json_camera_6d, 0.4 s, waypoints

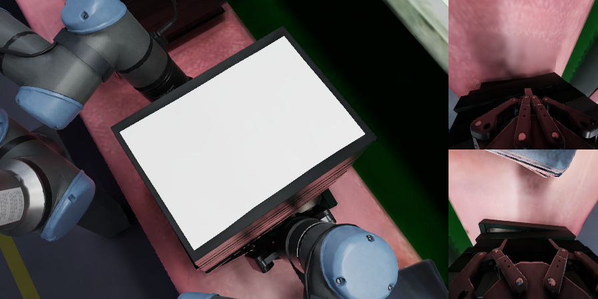R 95 148 730, -15 9 98, -83 53 -18, 87. L -42 -51 783, 44 44 78, 79 -60 -12, 0. Camera 831, 0 -32 -95
{"right": {"position": [0.095, 0.148, 0.730], "rotation": [0.533, 0.846, 0.005, -0.832, 0.525, -0.178], "gripper": 0.087}, "left": {"position": [-0.042, -0.051, 0.783], "rotation": [-0.417, -0.673, 0.611, 0.794, -0.597, -0.116], "gripper": 0.000}}

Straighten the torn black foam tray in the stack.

{"right": {"position": [0.094, 0.148, 0.735], "rotation": [0.531, 0.847, 0.003, -0.833, 0.523, -0.180], "gripper": 0.088}, "left": {"position": [-0.042, -0.048, 0.784], "rotation": [-0.418, -0.673, 0.610, 0.794, -0.597, -0.114], "gripper": 0.000}}
